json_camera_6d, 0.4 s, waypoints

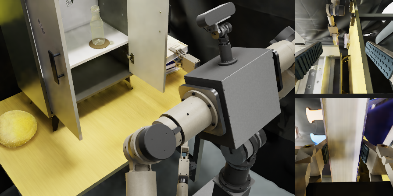R 127 -237 1913, -67 -49 56, 1 74 67, 41. L 159 210 1550, 11 -64 76, 0 76 65, 75. Base. Camera 1248, 0 -76 -65
{"right": {"position": [0.127, -0.237, 1.913], "rotation": [0.745, -0.453, 0.490, 0.013, 0.744, 0.668], "gripper": 0.041}, "left": {"position": [0.159, 0.210, 1.550], "rotation": [0.994, 0.073, -0.086, 0.000, 0.762, 0.648], "gripper": 0.075}, "base": [0.000, 0.000, 0.000]}

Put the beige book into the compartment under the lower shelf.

{"right": {"position": [0.184, -0.131, 1.815], "rotation": [0.712, -0.566, 0.416, 0.040, 0.624, 0.780], "gripper": 0.000}, "left": {"position": [0.159, 0.210, 1.550], "rotation": [0.994, 0.073, -0.086, 0.000, 0.761, 0.649], "gripper": 0.076}, "base": [0.000, 0.000, 0.000]}
